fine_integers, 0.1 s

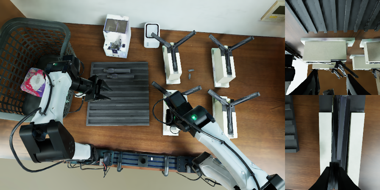R 195 -113 147, 20 7 -98, 2 -100 -7, 9. L 267 179 185, 0 -71 -71, 100 1 -1, 35. Camera 51 20 897, 30 2 -95, 7 -100 1
19525,-11269,14723,-30529,-250,-3152,861,26693,17938,18493,17452,17813,-7352,3520

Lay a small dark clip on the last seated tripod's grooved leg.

19617,-11794,14626,-30569,-244,-3963,0,26694,17938,18492,17454,17809,-7347,3562
